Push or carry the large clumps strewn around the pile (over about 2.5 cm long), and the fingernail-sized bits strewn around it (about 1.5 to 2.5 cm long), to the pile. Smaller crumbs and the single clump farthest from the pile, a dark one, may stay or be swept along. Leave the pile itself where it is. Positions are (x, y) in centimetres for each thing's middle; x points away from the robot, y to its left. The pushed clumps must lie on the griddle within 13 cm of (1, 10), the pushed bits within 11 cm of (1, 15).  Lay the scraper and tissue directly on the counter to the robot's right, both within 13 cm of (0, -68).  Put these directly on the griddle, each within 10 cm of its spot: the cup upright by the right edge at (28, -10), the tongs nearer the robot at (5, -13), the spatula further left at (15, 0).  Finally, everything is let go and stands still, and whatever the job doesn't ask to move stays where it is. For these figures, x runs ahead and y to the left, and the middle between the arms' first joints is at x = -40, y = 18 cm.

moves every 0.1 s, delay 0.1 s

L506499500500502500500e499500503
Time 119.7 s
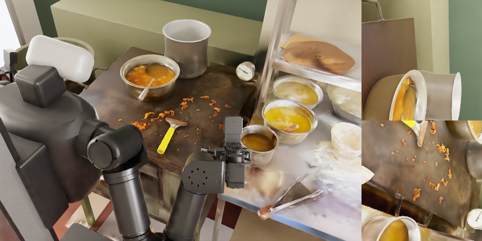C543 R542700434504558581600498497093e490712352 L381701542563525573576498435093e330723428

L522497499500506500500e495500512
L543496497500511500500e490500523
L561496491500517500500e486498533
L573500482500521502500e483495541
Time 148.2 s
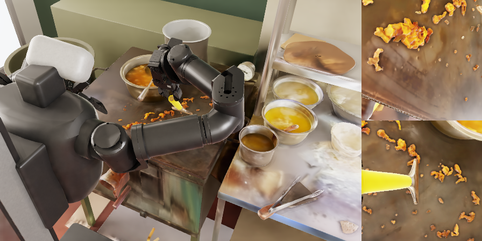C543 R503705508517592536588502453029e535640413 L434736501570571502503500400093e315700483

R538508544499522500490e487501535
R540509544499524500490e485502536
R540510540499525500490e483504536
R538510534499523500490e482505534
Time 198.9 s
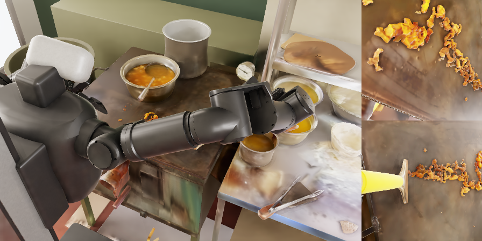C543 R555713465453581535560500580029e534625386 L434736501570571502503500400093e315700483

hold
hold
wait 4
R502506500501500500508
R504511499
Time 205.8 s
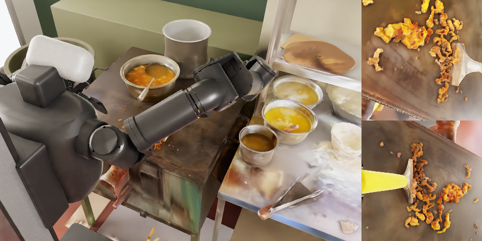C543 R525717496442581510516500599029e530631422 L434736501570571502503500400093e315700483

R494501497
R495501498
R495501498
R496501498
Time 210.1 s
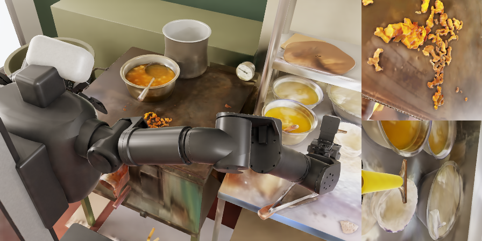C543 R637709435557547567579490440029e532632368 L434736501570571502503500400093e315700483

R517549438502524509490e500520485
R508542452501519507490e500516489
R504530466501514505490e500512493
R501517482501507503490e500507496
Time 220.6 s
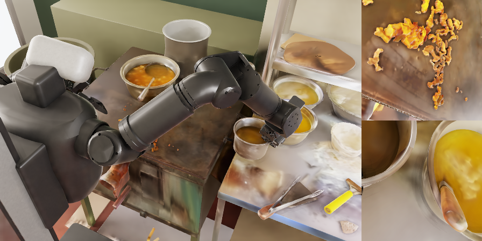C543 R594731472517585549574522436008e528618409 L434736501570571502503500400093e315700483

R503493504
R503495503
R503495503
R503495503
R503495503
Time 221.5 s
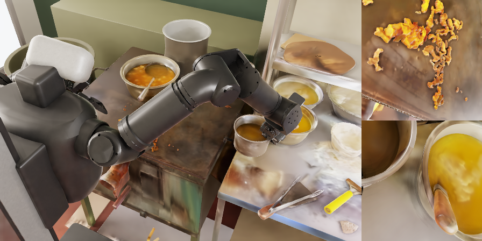C543 R594729473518585550574522436008e527617410 L434736501570571502503500400093e315700483

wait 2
R498498508e500501503
R493494529500496499493e497502514
R481492558500491498493e494506528
R466492582500488498493e491510538
R451496592500486500493e489515543
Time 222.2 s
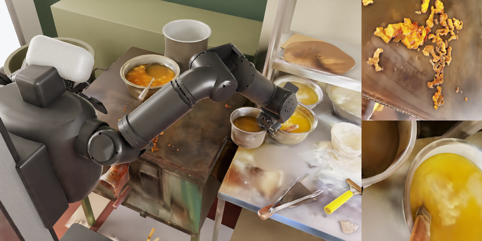C543 R589726492516585550580519443008e525619419 L434736501570571502503500400093e315700483

R439501591501486501493e487518543
R435506579501488503493e486519539
R441508560500491504493e488518530
R462507536500494503493e493513518
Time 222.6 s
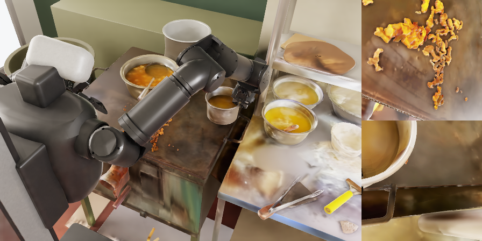C543 R565727525505585553588521458008e521624433 L434736501570571502503500400093e315700483

R484503513e498505507
R498502501
R500502498
R500502498
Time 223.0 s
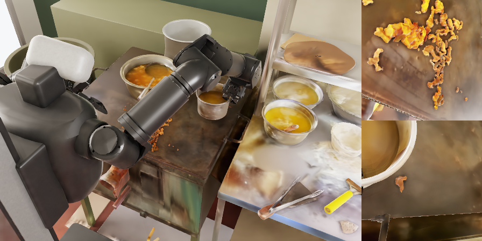C543 R561728529503585553589523460008e520627437 L434736501570571502503500400093e315700483

R500501498
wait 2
R500507499
R500513499
R500516500
R499516500
R499514501
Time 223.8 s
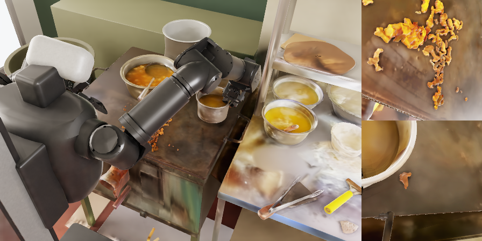C543 R562733528503585553589522459008e520629437 L434736501570571502503500400093e315700483

R498508502
R498503502
R499499503
R499499503501500500535
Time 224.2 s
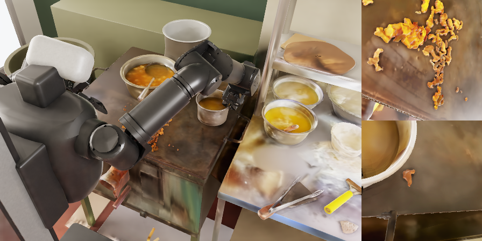C543 R562736528503585553589522459008e520631438 L434736501570571502503500400093e315700483

R498499502501500500535
R498497495499500500528
R499497488498500500511
R501492488
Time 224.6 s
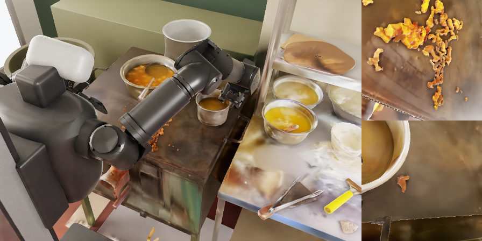C543 R561732529502584555589524461041e520629436 L434736501570571502503500400093e315700483

R502491487
R502492488
R502493488498501499531
R502493487498501499531
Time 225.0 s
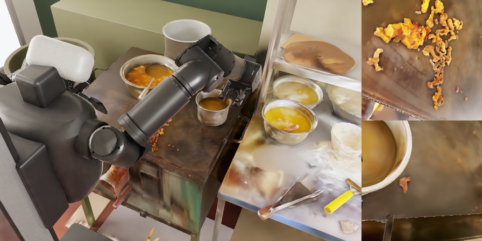C543 R561727526503584555589523460048e521624433 L434736501570571502503500400093e315700483

R502492487499500500523e504491487
R502496489499500500509e504495490
R500501494
R499504496
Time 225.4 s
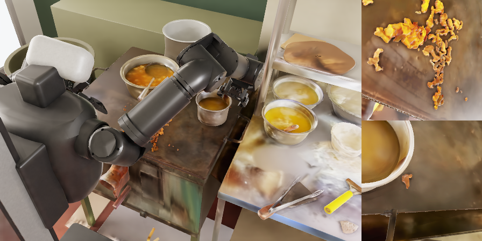C543 R561724523503584555589523460071e521621430 L434736501570571502503500400093e315700483

R500504496
R500504496
R500504497
R500503498
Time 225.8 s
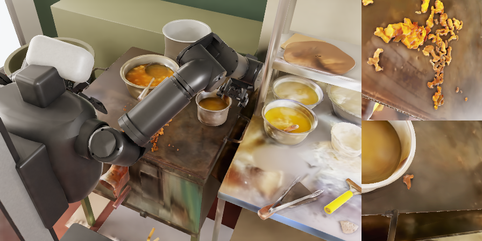C543 R561724523503584554589523460071e521621430 L434736501570571502503500400093e315700483

R500501498
hold
hold
hold
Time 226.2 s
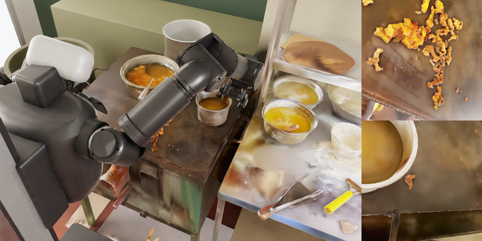C543 R561725523503584554589523460071e522621429 L434736501570571502503500400093e315700483

hold
R506500496499501499500e500499499
R520500485499503497500e502496494
R539499469499506494500e505492485
R556500450498509492500e507489477
R564500434497511491500e508488471
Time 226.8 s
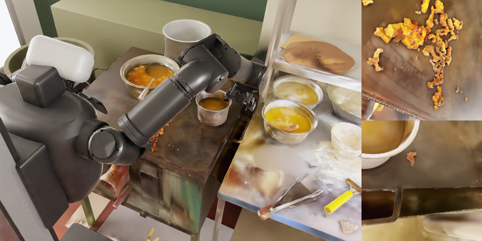C543 R575725511513585552587515453071e523619423 L434736501570571502503500400093e315700483

R567501419497513491500e508487465
R563504408497514492500e508488461
R554508400497515493500e507490458
R542513397497515495500e506492457
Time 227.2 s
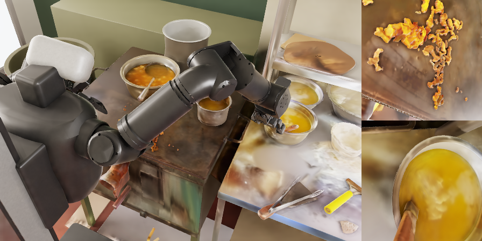C543 R600726474533584543577502437071e526615409 L434736501570571502503500400093e315700483

R528518398498515497500e505495457
R515521404499514499500e503498459
R502524414499512501500e502500462
R495523428499511501500e501502467
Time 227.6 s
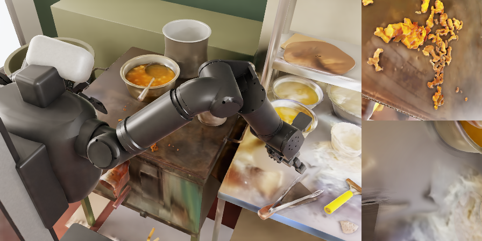C543 R607735435543584534564499423071e528614393 L434736501570571502503500400093e315700483

R490521444500509502500e501503473
R489516461501506502500e500503481
R493509478500504501500e500502489
R497503492e500500495
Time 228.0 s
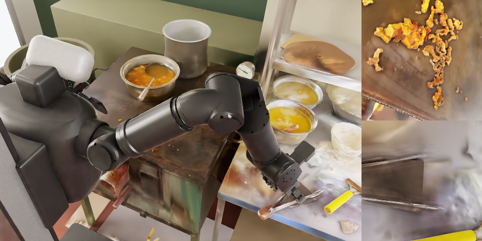C543 R603742417544585529556500417071e528615385 L434736501570571502503500400093e315700483

hold
hold
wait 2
R499505501501499500500
R497511503
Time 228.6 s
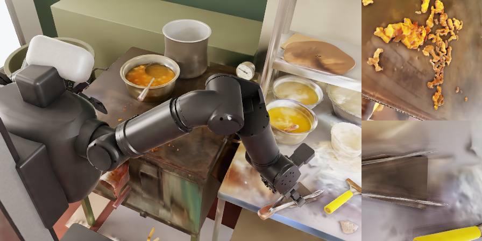C543 R603742418544585530556500417071e528615384 L434736501570571502503500400093e315700483

R497509502
R501508503
R506510507
R507512507
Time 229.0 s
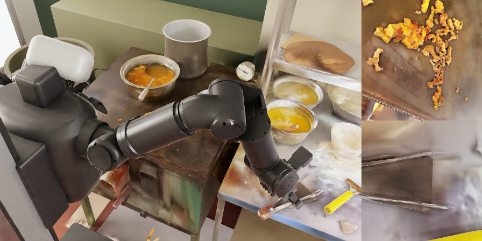C543 R603747418544585530556500417071e530619383 L434736501570571502503500400093e315700483

R507512507
R506512506
R506512506
R505508505
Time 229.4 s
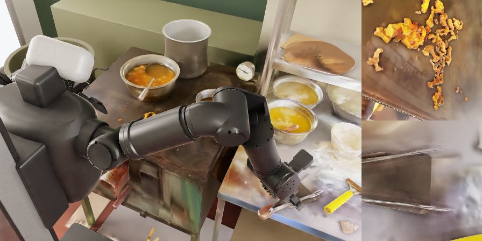C543 R606752420544585530556500417071e532623383 L434736501570571502503500400093e315700483

R503503504500499500460
R501501503500499500460
R500500502500499500460
R499500502500500500460
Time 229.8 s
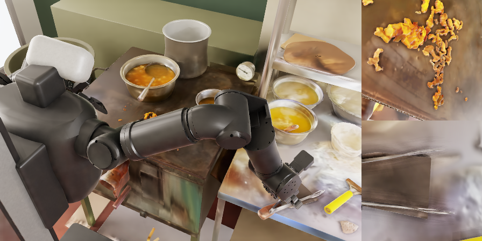C543 R607753420544585530557500418049e533625383 L434736501570571502503500400093e315700483

R499500502500500500460
R500500502500500500460
hold
hold
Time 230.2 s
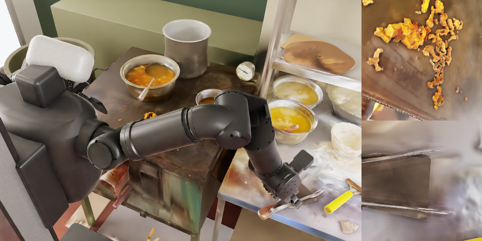C543 R607753421544585530557500418049e533625383 L434736501570571502503500400093e315700483

R497495498
R495490495
R495487493
R497486493
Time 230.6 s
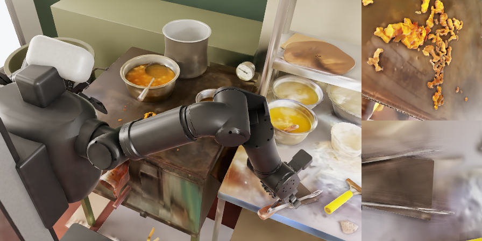C543 R604750419543585530557500418049e532622383 L434736501570571502503500400093e315700483

R497488495
R497488494
R497487494
R497486493
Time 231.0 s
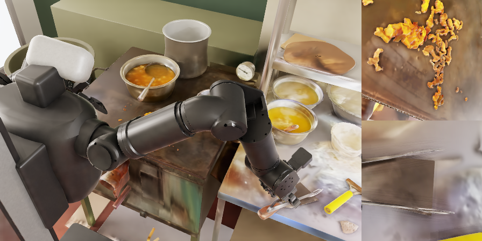C543 R602746417543585530557500418049e529617383 L434736501570571502503500400093e315700483

R496486494
R497488495
R500493497
R502497499
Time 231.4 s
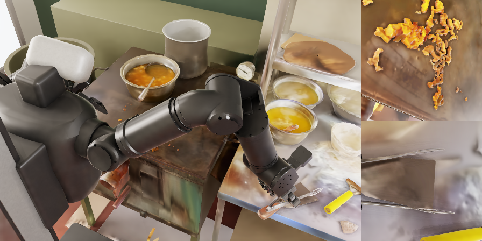C543 R601742415543585530557500418049e527614383 L434736501570571502503500400093e315700483

R502498500
R501498500
R501498500
hold
hold
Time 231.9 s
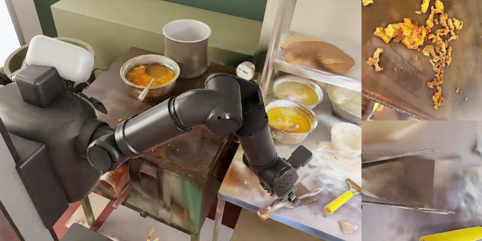C543 R601742415543585530557500418049e526612384 L434736501570571502503500400093e315700483

hold
R496498506500498499490e499498502
R482494523498492499490e495491508
R463489543495485498490e489482515
R446485561494479496490e483476522
R432485565493476495490e479474526
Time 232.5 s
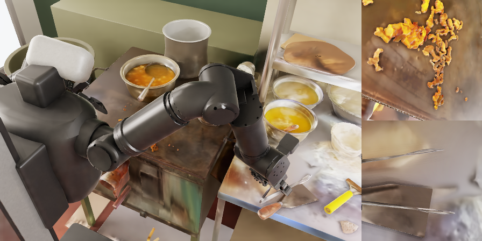C543 R588737430541585533571492430049e522607389 L434736501570571502503500400093e315700483

R422488558492474495490e477475527
R423490547493475496490e477478525
R435494532495480497490e481484520
R458498518497488498490e488491513
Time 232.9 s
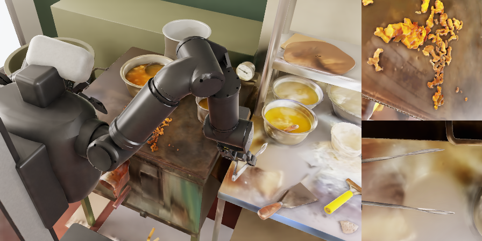C543 R560733450535586537589481458049e515598397 L434736501570571502503500400093e315700483

R482500506498495499490e495497506
R496500502
hold
hold
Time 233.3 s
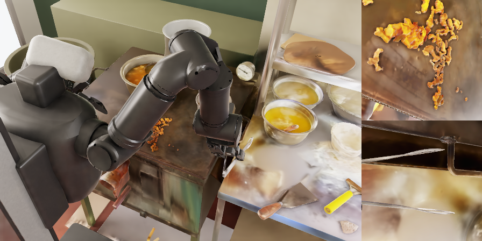C543 R555732452534586538590480462049e514598400 L434736501570571502503500400093e315700483

hold
R492506510501498501490e506505502
R474518533505494504490e520519505
R453526557511492507490e533535507
R443524566515493509490e537544506
R447516558515496510490e532543503
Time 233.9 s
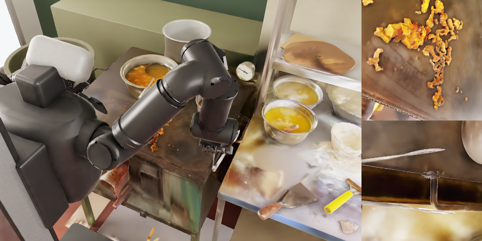C543 R540740471525582552595492469049e522607401 L434736501570571502503500400093e315700483

R466507537511499507490e521530501
R486502515505500503490e508513500
R497501503
hold
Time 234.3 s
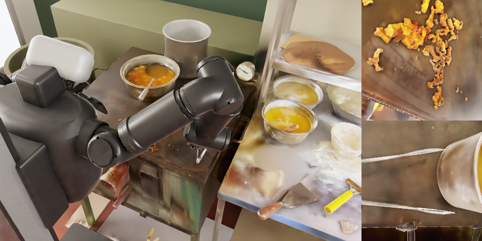C543 R532742480519578560595500469049e529616402 L434736501570571502503500400093e315700483

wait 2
R500506501
R500512501
R499516499
R499515499
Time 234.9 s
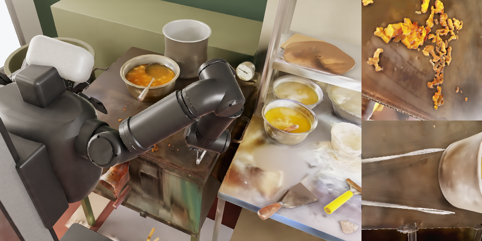C543 R532746481519578560595500469049e530619403 L434736501570571502503500400093e315700483

R500515499
R500510500
R500504500
R500500500
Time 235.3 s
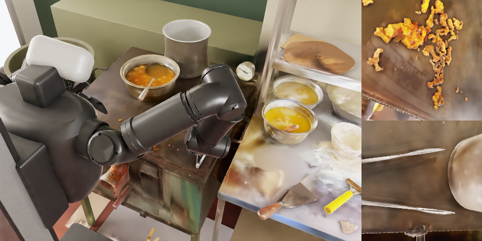C543 R532750481519578560595500469049e532623405 L434736501570571502503500400093e315700483

R500500500500500500522
R500500500500500500522
R500494499500500500519
R499488498500500500509
